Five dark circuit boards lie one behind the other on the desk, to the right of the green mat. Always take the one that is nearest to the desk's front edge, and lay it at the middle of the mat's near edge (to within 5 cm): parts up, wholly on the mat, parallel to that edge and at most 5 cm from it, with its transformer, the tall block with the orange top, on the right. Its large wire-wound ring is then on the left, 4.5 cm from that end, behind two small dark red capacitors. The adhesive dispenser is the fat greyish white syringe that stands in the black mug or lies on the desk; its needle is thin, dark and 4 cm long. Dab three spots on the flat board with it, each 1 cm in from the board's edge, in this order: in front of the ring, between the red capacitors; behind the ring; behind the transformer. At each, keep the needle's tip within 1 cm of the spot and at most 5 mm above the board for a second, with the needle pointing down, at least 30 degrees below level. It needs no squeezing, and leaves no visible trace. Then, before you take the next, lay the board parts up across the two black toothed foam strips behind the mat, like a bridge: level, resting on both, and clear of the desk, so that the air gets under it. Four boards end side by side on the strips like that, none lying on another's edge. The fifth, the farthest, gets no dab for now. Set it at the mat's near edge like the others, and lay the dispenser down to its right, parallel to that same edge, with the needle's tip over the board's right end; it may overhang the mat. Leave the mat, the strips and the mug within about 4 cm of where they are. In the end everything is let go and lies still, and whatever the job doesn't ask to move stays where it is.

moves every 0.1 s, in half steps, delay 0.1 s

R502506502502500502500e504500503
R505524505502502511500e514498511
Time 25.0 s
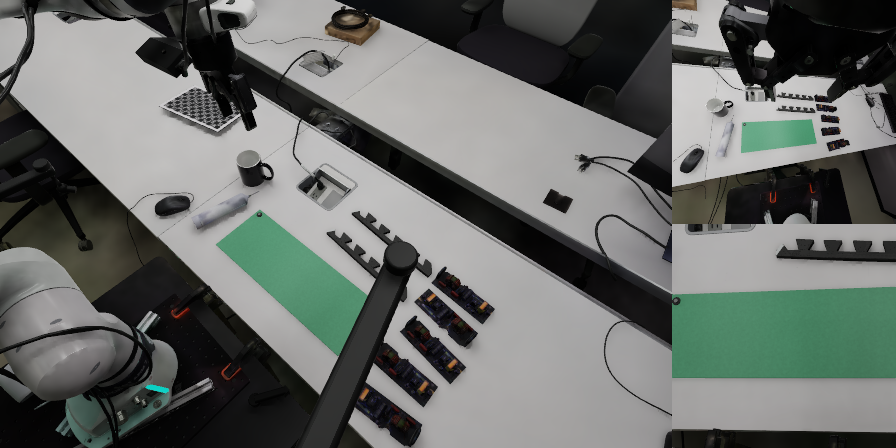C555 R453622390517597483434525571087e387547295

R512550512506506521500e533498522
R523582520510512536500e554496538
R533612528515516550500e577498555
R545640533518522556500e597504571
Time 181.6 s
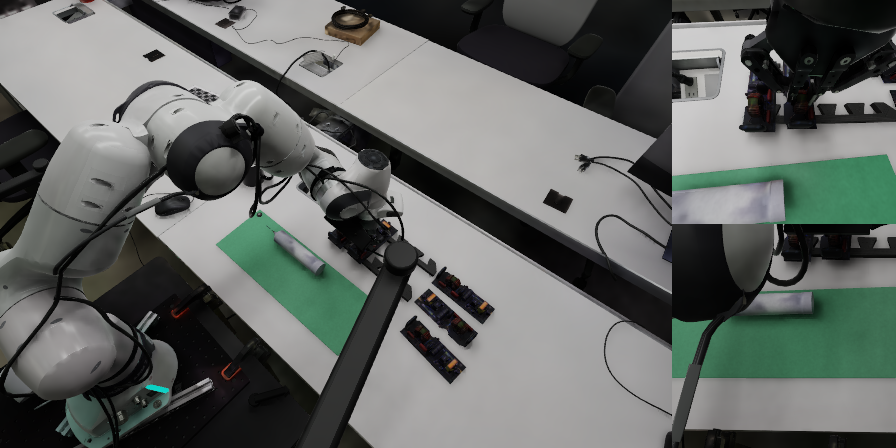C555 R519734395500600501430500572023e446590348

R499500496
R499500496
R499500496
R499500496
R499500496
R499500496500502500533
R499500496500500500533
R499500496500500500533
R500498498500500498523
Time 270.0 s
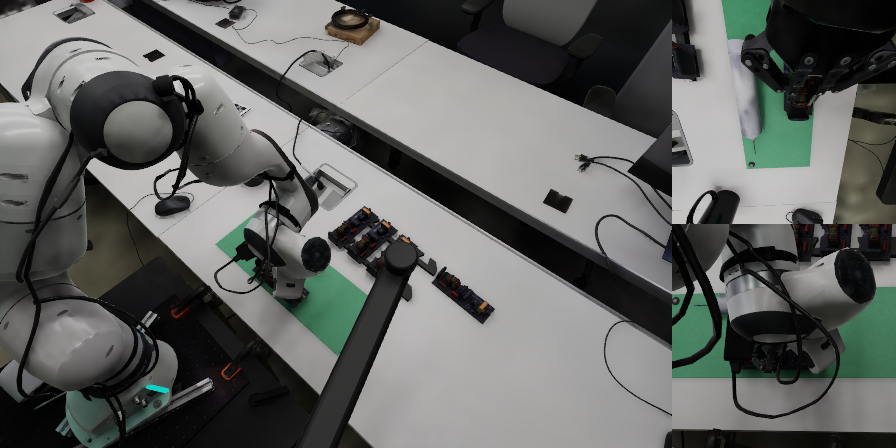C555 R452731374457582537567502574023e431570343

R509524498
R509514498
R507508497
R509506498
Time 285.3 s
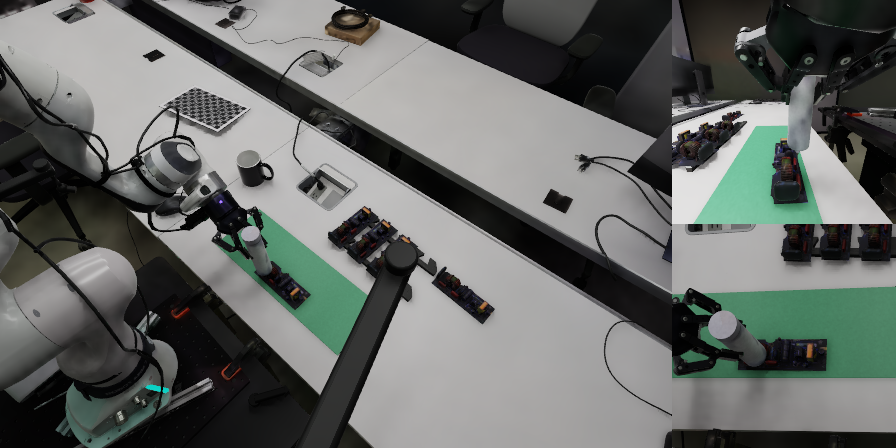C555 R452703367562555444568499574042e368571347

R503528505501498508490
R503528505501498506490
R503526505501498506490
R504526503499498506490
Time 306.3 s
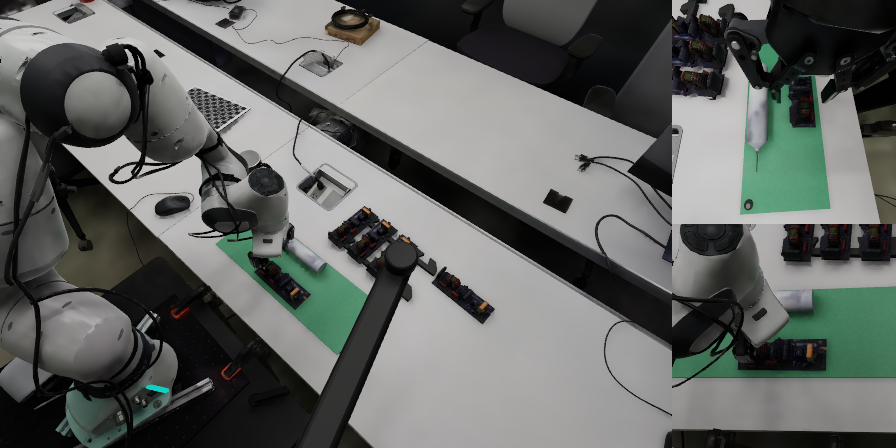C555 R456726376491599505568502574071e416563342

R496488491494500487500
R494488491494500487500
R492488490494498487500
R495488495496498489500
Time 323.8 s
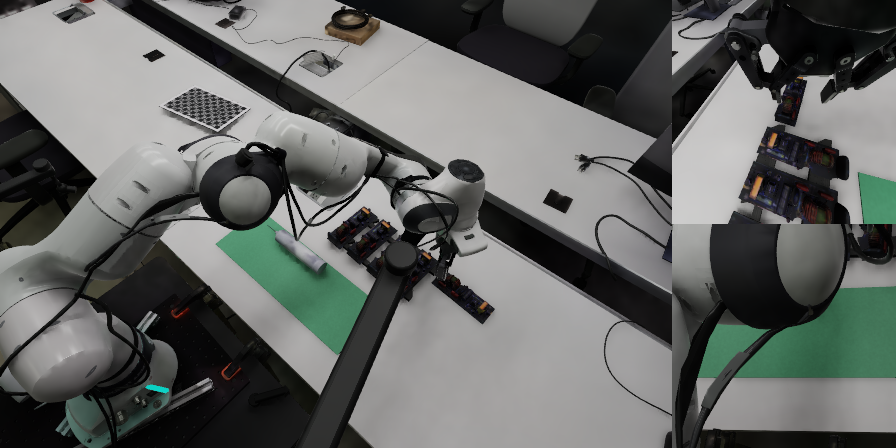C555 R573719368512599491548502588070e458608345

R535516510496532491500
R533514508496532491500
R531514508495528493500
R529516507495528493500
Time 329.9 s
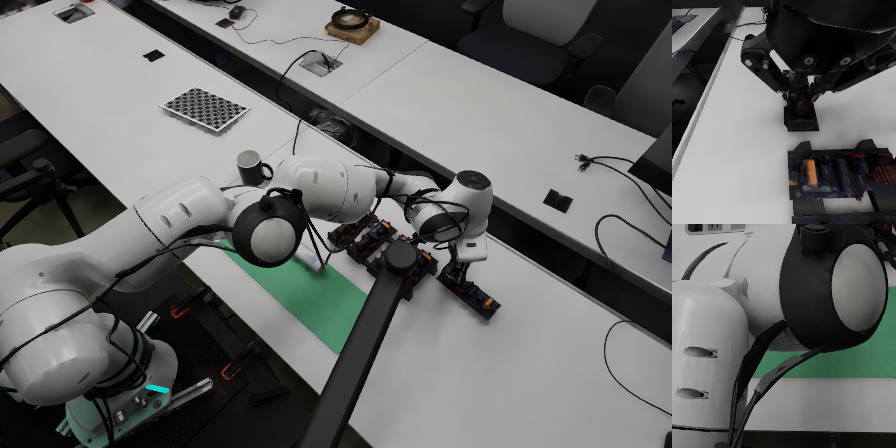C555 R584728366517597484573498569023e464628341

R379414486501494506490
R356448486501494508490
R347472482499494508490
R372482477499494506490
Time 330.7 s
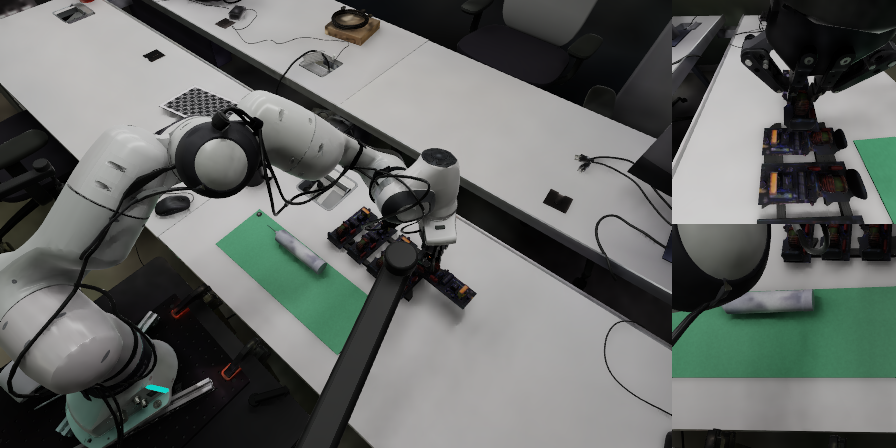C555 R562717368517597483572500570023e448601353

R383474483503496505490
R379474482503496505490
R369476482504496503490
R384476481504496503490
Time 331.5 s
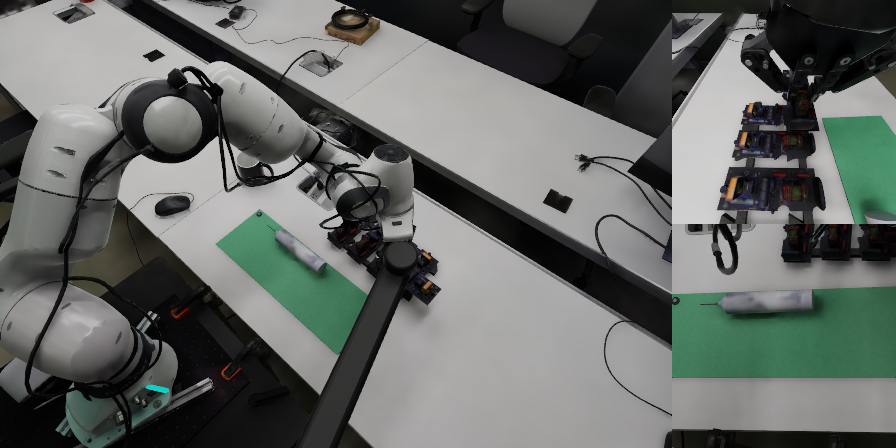C555 R539717370517597483569500572023e434588357

R382476480505500505490
R379478482
R369478480e423428478
R388480480
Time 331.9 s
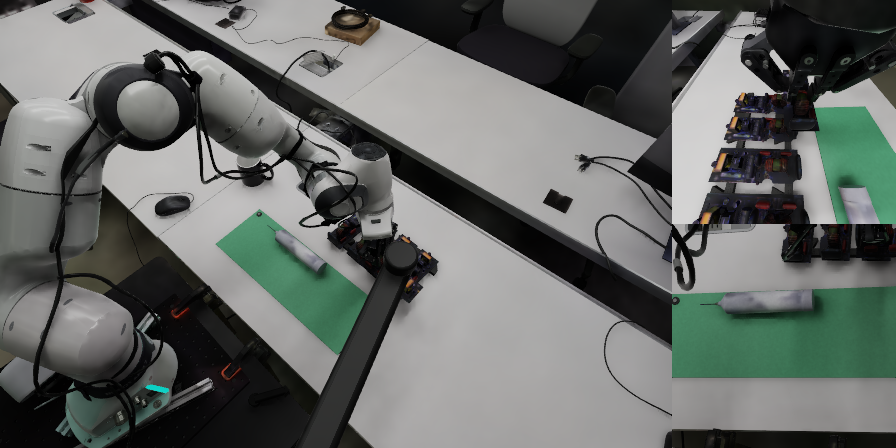C555 R527716371516597483569501573023e427583357

R384482481
R380484480506500503490
R369486480506500503490
R384486479506500503490
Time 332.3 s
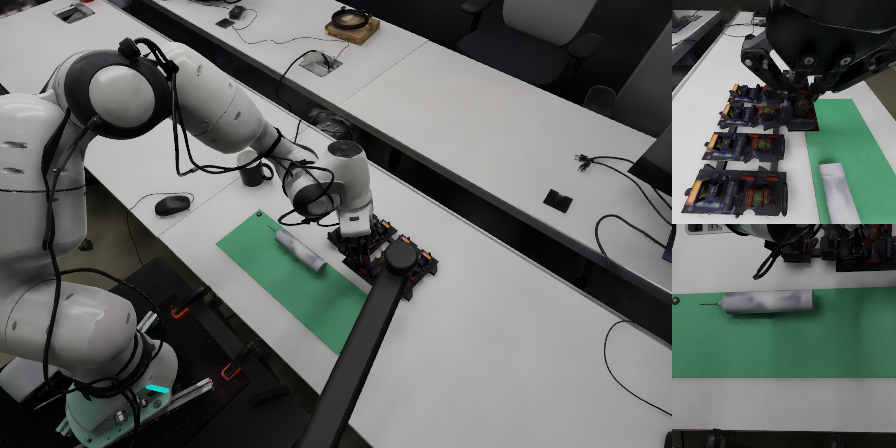C555 R516716372517597483568501573023e419579357

R380488480508500503490
R376490477508500503490
R368492476508500503490
R389490476505500505490
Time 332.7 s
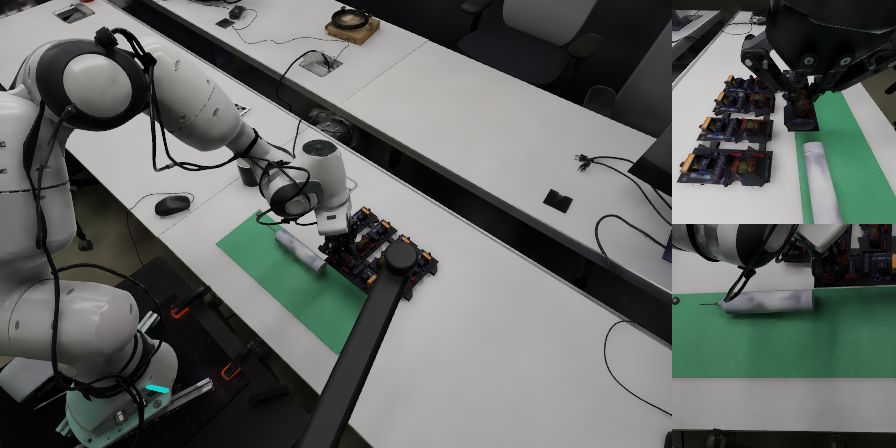C555 R504717373518597483568501574023e412575357

R384490477505500505490
R382492476507500505490
R374494475507500505490
R387494473507502505490
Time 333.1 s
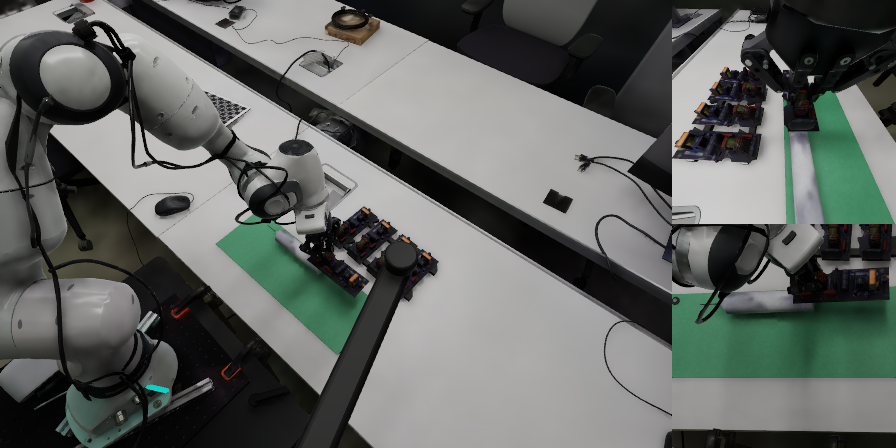C555 R492718374518597483567501574023e406573356

R383496473505502505490
R381498474505500505490
R373500473505500505490
R396496471505500505490
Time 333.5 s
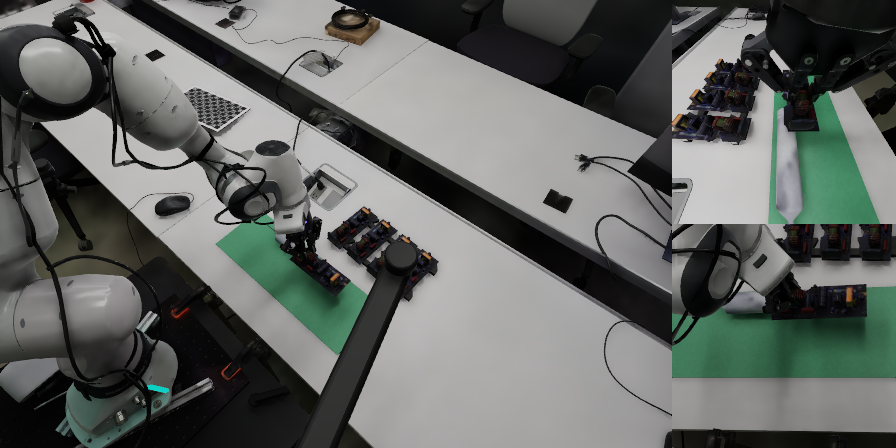C555 R480720375518597483567501574023e400571354

R396506471507500505490
R396516471507502505490
R394524470507502505490
R398530469505502505490
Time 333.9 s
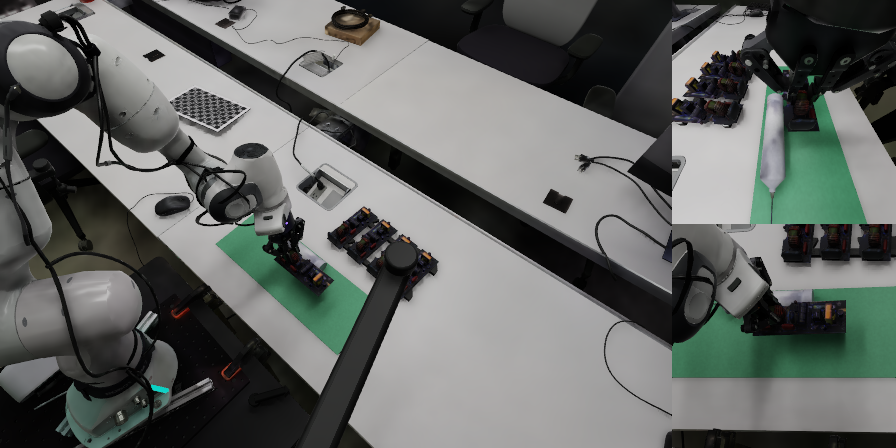C555 R469723376518597484567500575023e395570354

R410530469
R429526467
R454526463
R475526461
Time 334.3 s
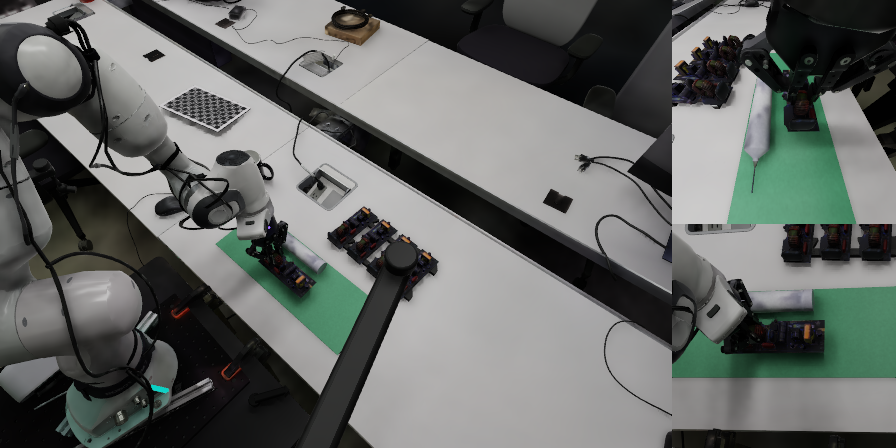C555 R457728378516598486567500575023e393571355

R487524459
R493516462
R494512466
R493510470
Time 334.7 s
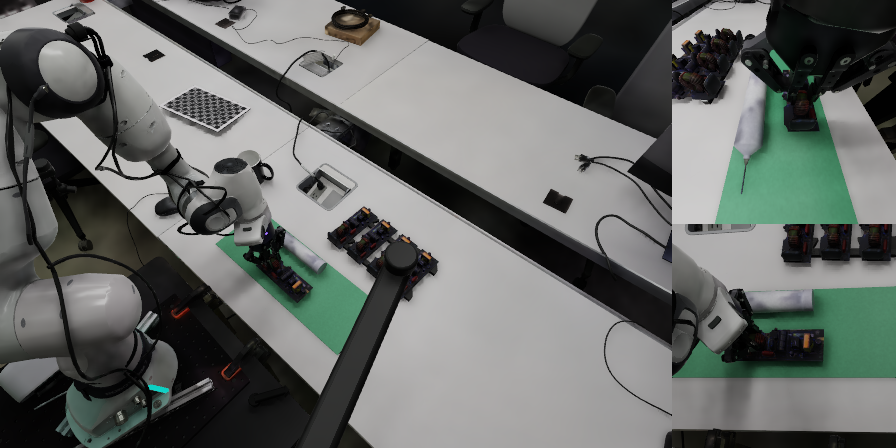C555 R456733376516598485568500573023e395574357

R491512472
R491510472
R493508470
R493506470
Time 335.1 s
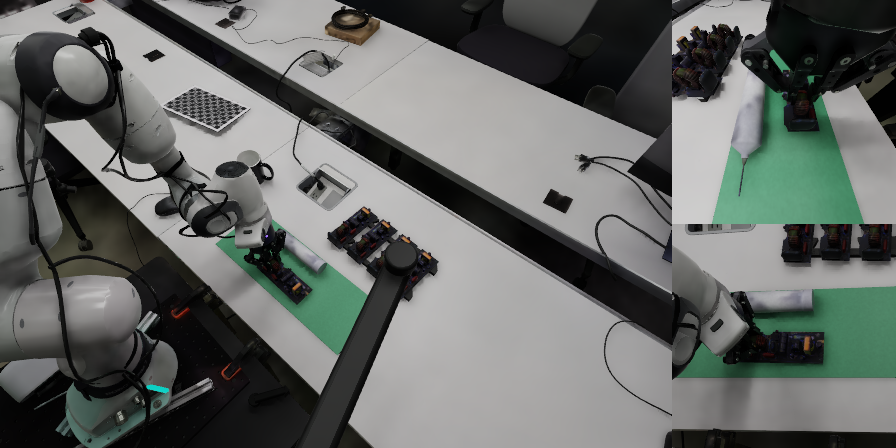C555 R456735376516598486568499573023e397575359

R493500470
R493498470
R493498470
R493496470
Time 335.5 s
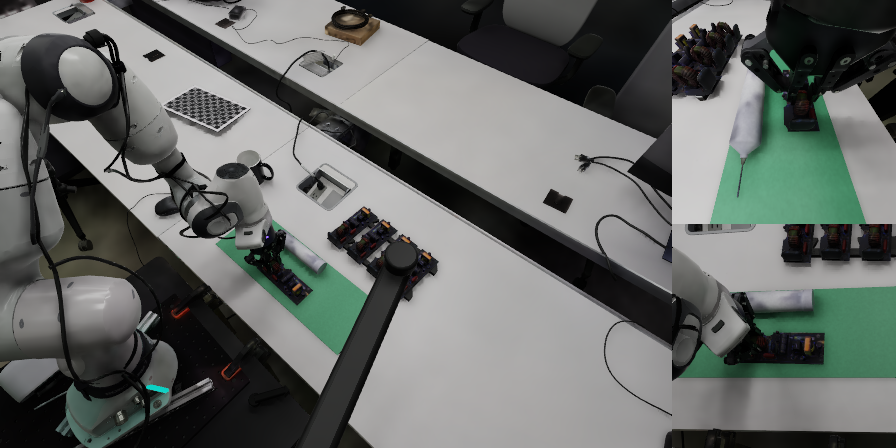C555 R456736376516598486568499573023e397576359

R493496470
R493496470
R493496470
R493496470
R493496470
R493496470
R493496470500494502540
R493496470500496502540
R493496470500496500540
R494496468498496500532
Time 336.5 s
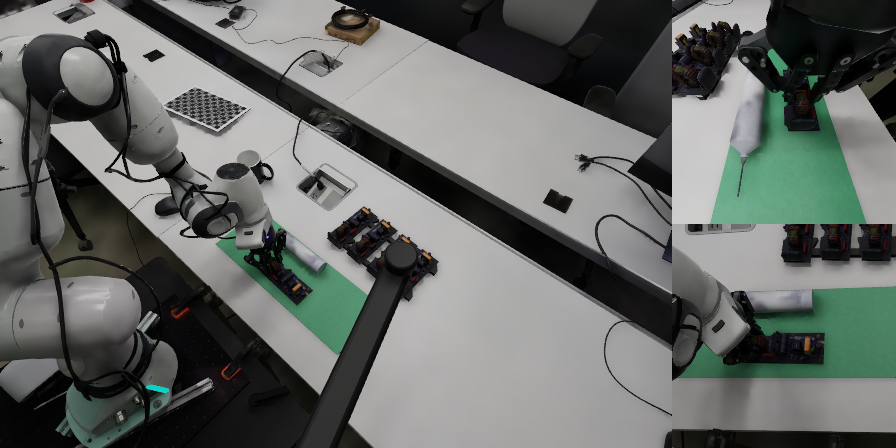C555 R456736376516598486568499573038e398576359

R491496470498494500523
R491496474498496502514
R491494484500498500505
R493492493
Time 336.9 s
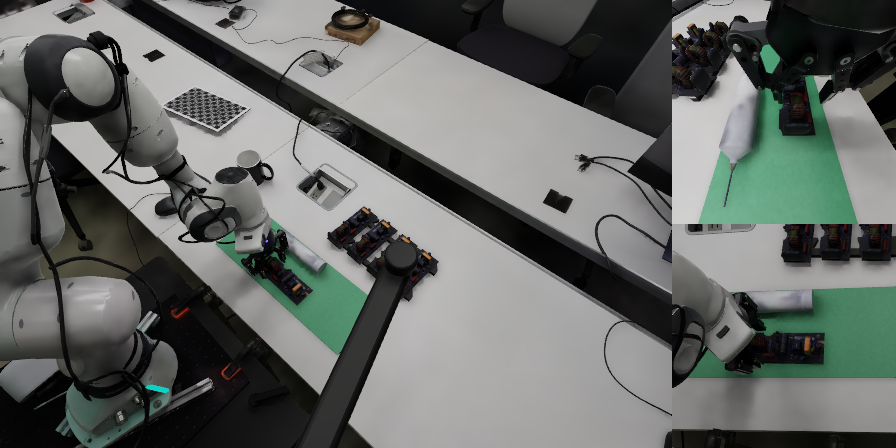C555 R456737373516598485567500574066e398576359

R494492501
R495492505
R495492505
R495492503
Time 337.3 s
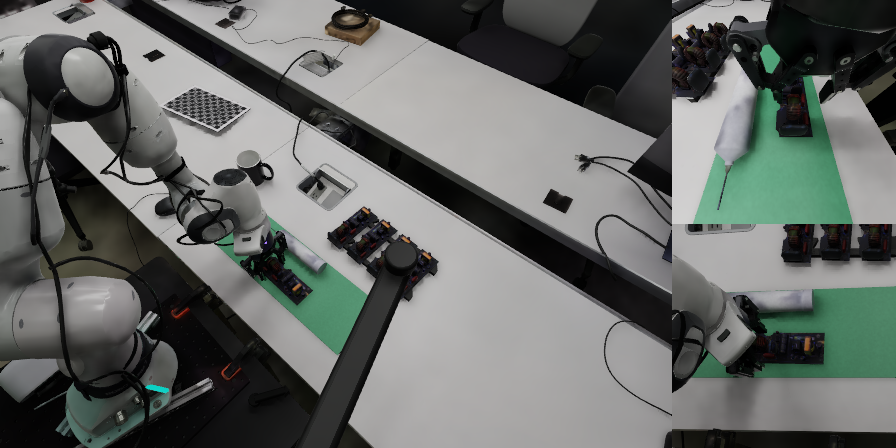C555 R455736372517598486567500574066e398576359

R496496501
hold
R500478500498500502510
R500456498498500502510
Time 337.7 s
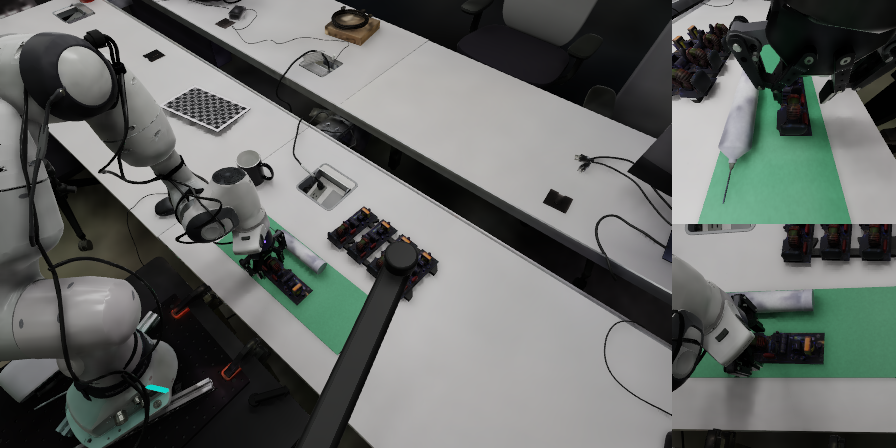C555 R455735373516598487567499574067e397574358

R498422498498500502507
R494398499
R488378498
R482370497
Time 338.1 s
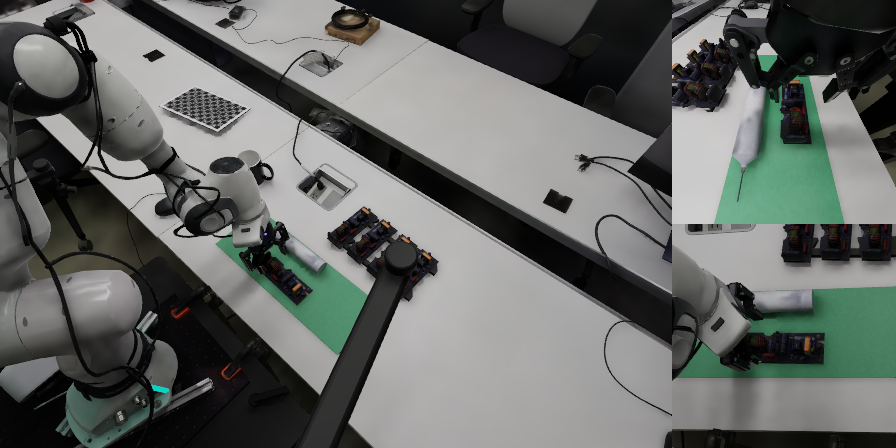C555 R457725373518597486566499575076e391569352

R481384494499504504500
R481400494501504506500
R485438495501504504500
R492464499e495478460
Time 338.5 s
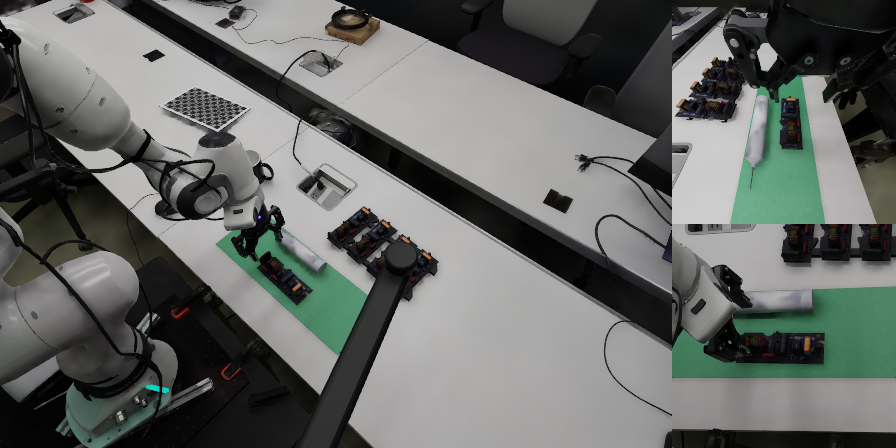C555 R456709372517598486565499576076e385559338

R500482502
R507488505
R510488510
R512488512
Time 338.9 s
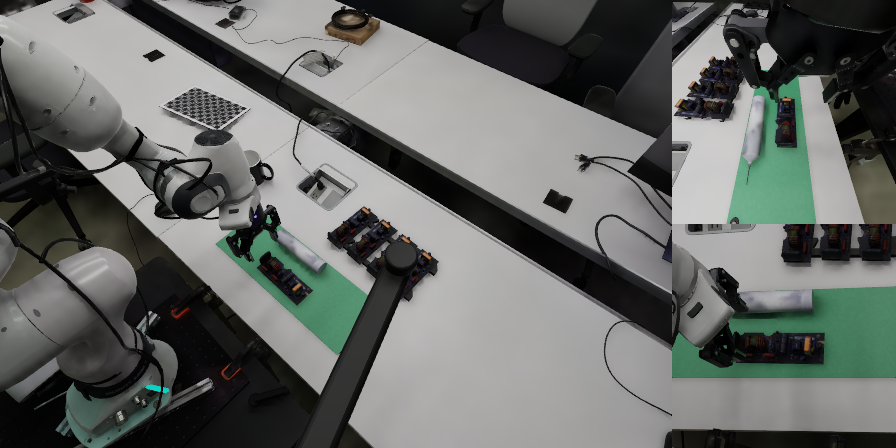C555 R453707371515598487566500575076e385556333

R512488512
R512490512
R508492510
R507496505
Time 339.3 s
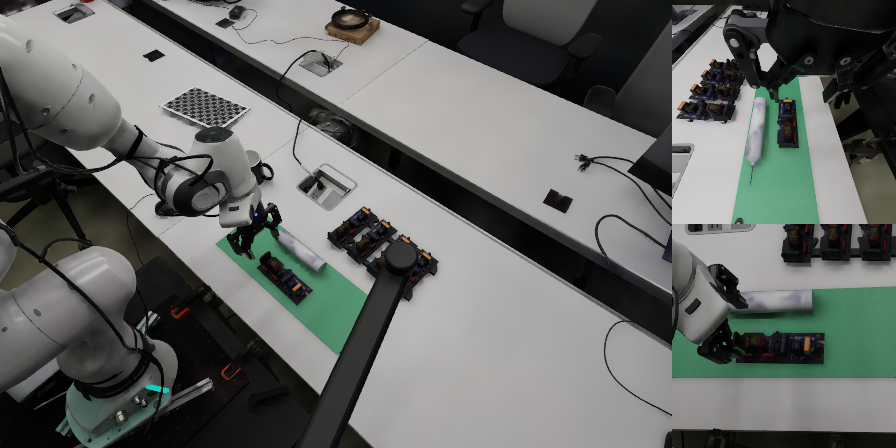C555 R454706372515598487567500575076e385556333

R504500501
hold
hold
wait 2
R505502497498500500500e495504507
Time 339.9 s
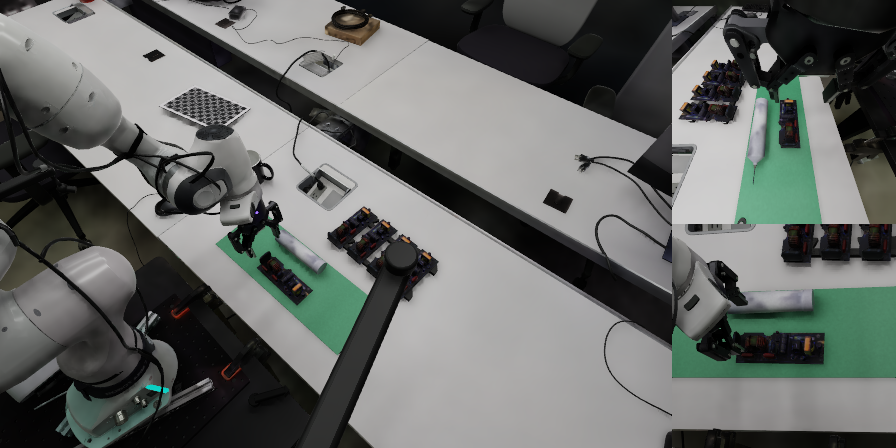C555 R455705373516598487567500574076e384556333

R512502492495502503500e495508515
R521504486493506507500e493516525
R534506480494510513500e495524540
R543510477494512519500e498534557
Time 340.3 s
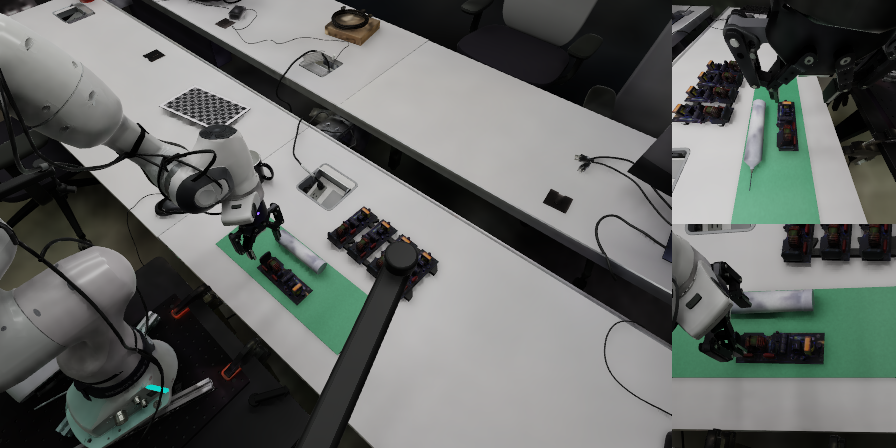C555 R456706371514598483569503573076e384557335

R544516480495512526500e501544571
R541524487501510531500e509556583
R537534499508508536500e515566594
R532544514515506539500e526578600
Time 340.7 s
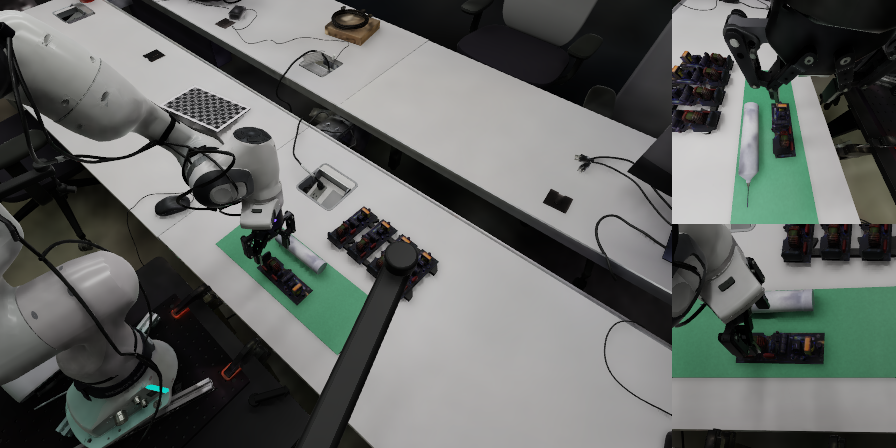C555 R460707367499598481573514567076e385562343

R531552530525504541500e540588605
R532560549533500541500e552596603
R535566563542498538500e564602597
R540568572549496533500e573604589
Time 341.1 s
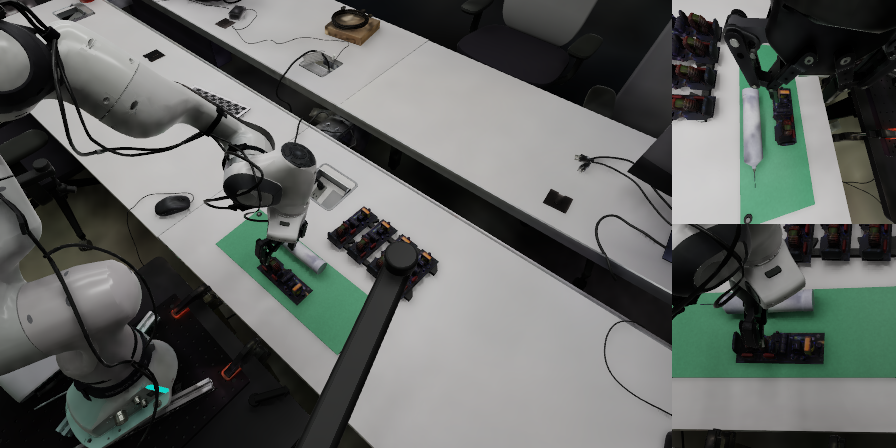C555 R462713371476597494572522566076e390572355

R545568577554494526500e579604578
R549564576557492521500e582600566
R552558571554492514500e580592551
R550552560549494509500e574580540
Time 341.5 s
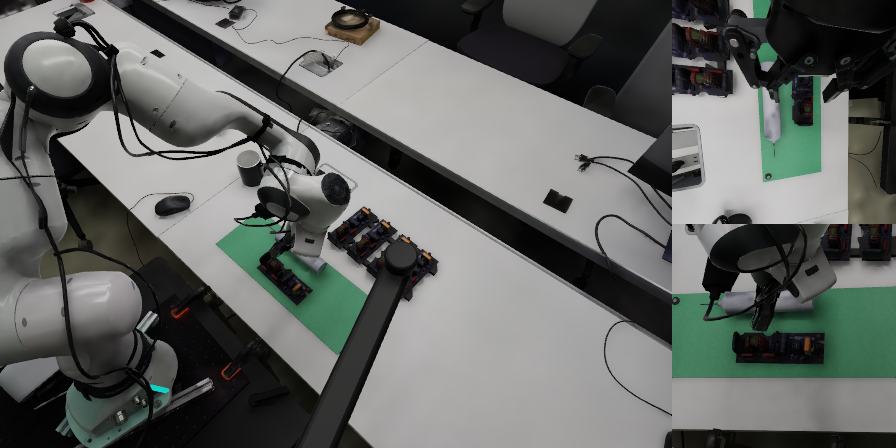C555 R465720383460590519567515572076e399584365

R546542547540496503500e562566528
R537534531529496499500e545548518
R527524517517498497500e531530510
R519518509511500496500
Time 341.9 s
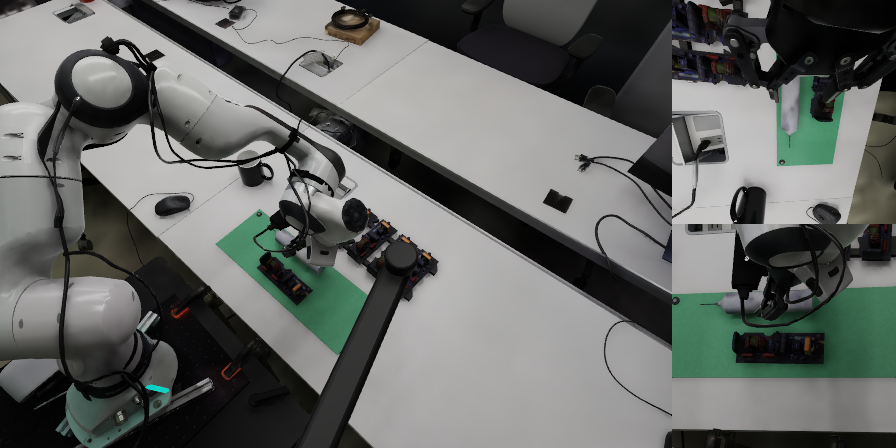C555 R470724390455583533565504576076e407593369

R515514505507502497500
R514512501507502497500
R514512499505502497500
R517514497505502497500
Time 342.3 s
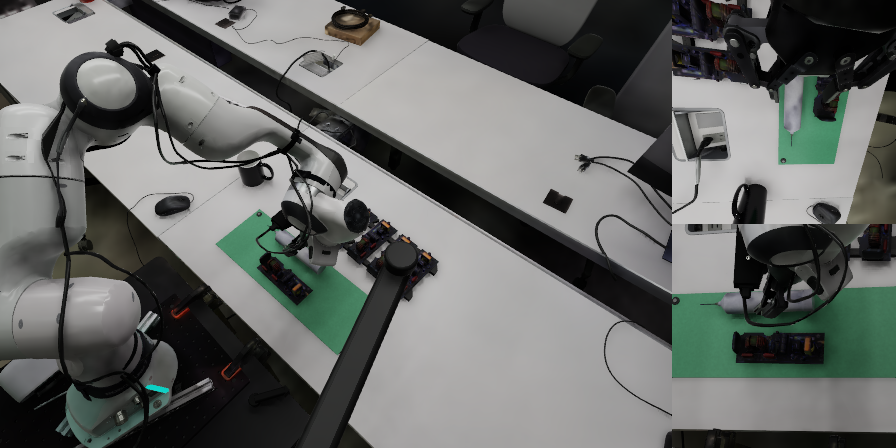C555 R470724391455582535564503577076e407594370

R515512497505502497500
R513510496
R509506498
R504504501
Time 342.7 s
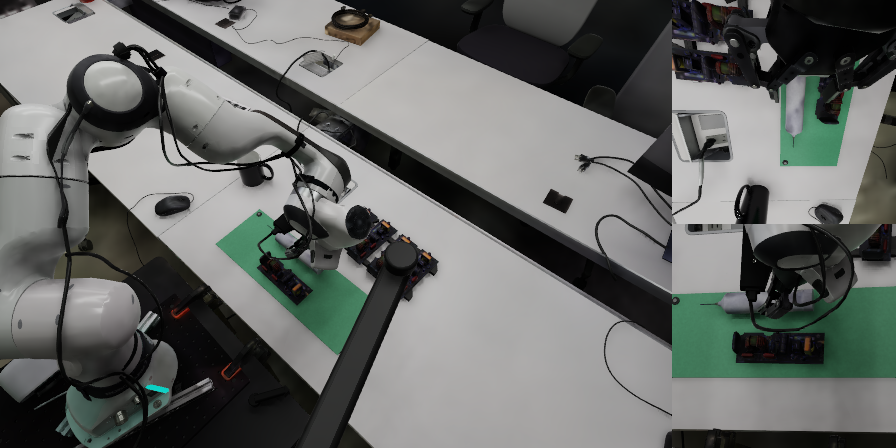C555 R472726390455582537565501576076e409595370

hold
hold
hold
hold
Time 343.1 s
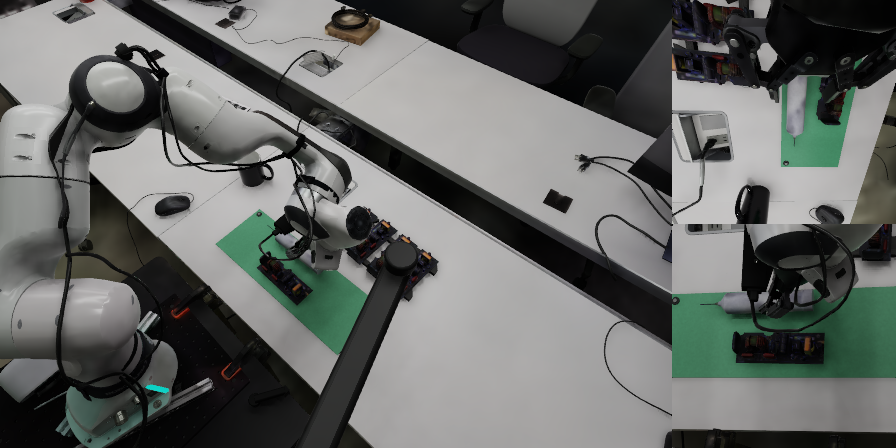C555 R472726391456582537565500576076e410595370

hold
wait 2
R496498499
R498518500
R498534500
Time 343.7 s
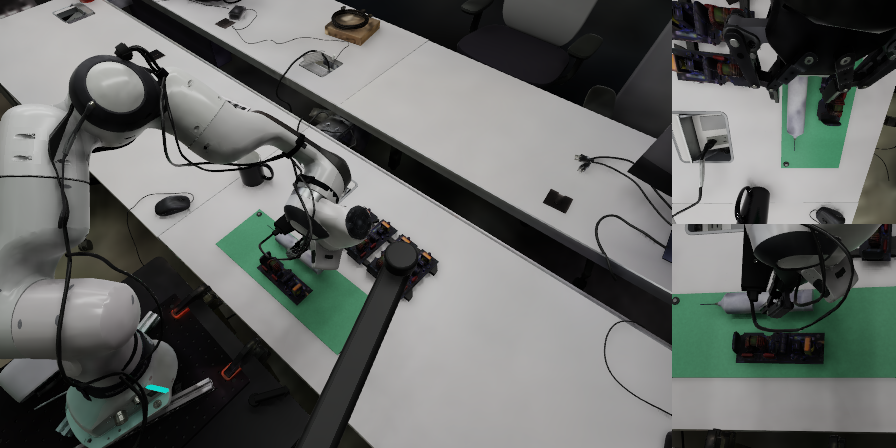C555 R472726391456582537564500576076e409595370

R500538498
R503544496
R509542498
R513538498
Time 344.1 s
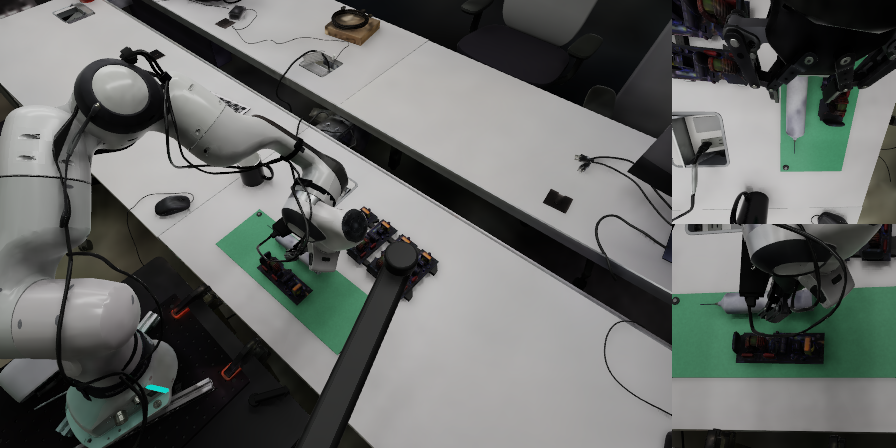C555 R471731391457582536565501576076e409597371

R513530498
R513526498
R512524500
R512524500
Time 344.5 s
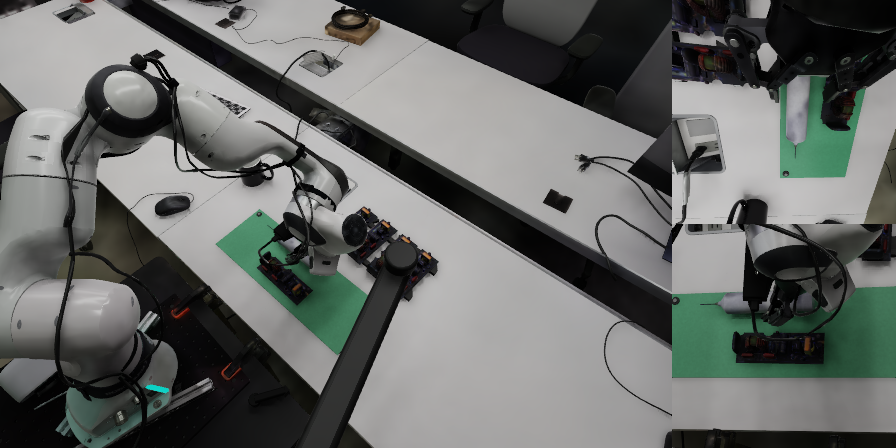C555 R471735391457583536565501576076e410600372

R510522500
R510520500
R510520500
R510516500
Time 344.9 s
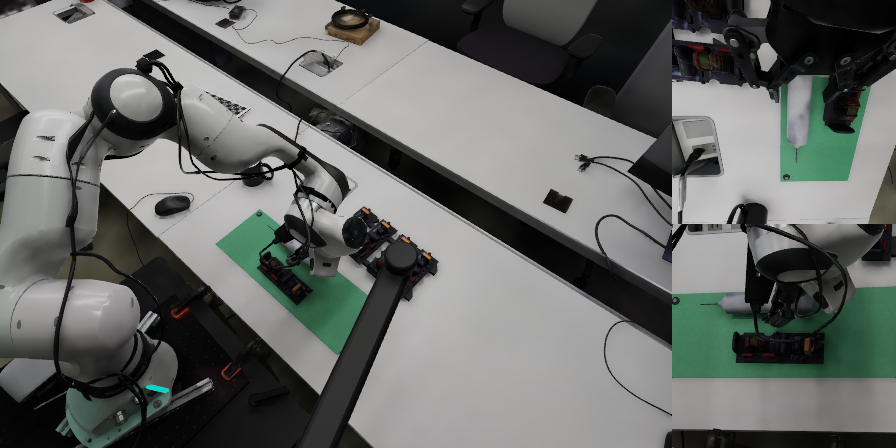C555 R471737391457583536565501576076e411602372

R510512500
R510508500
R510506500
R508504499502498500460
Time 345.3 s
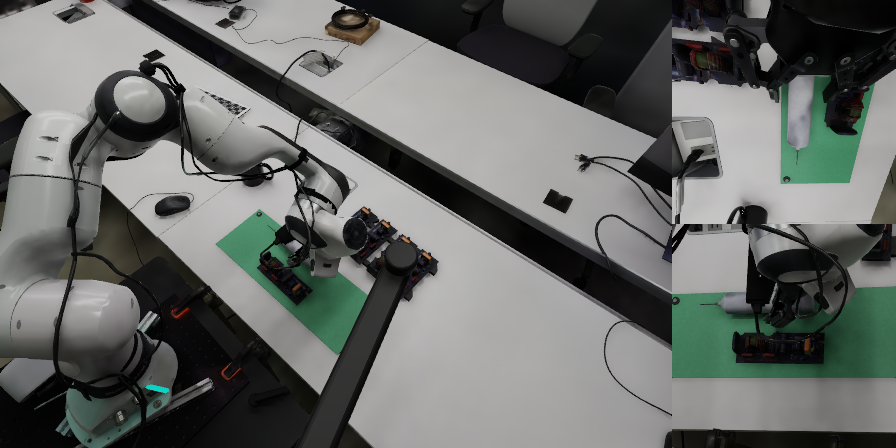C555 R472738391457583536565501576076e412603373

R504504499502498500460
R500502500500500500460
R498500500500500502460
R496498501500500502460
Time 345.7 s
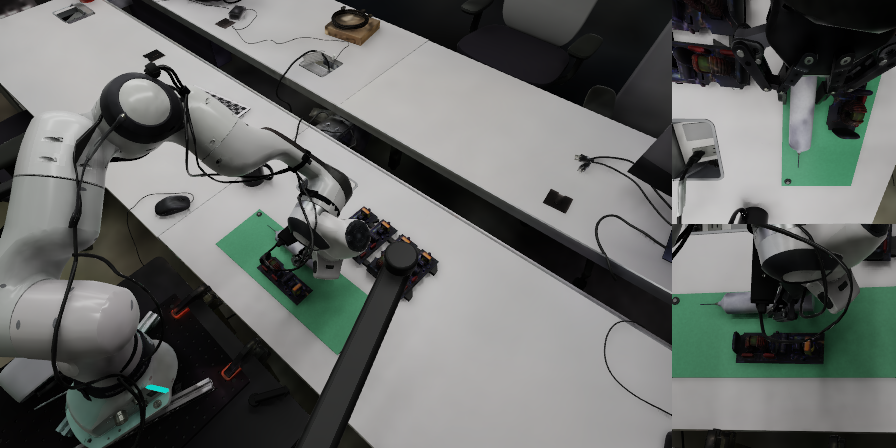C555 R473739391457582537565500576047e413604372

R496498501500500502460
R496498501500500502460
R496498501500500502460
R496498501
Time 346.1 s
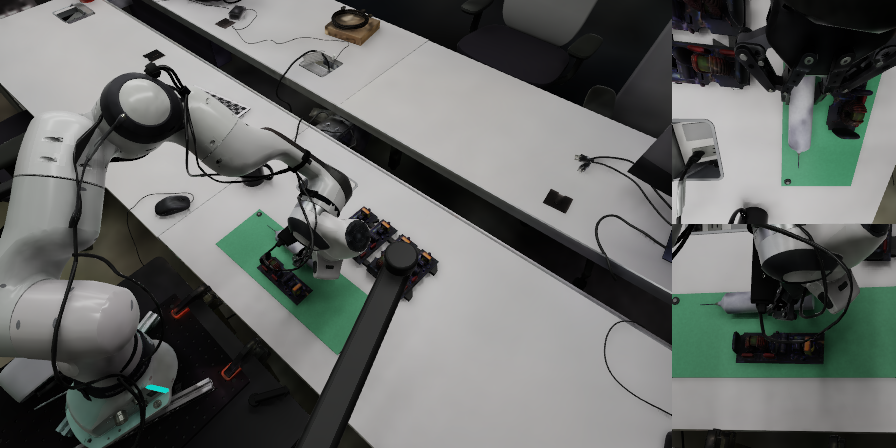C555 R473739391457582537565500576042e413604372

R496498501
hold
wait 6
R501476496
R503454494
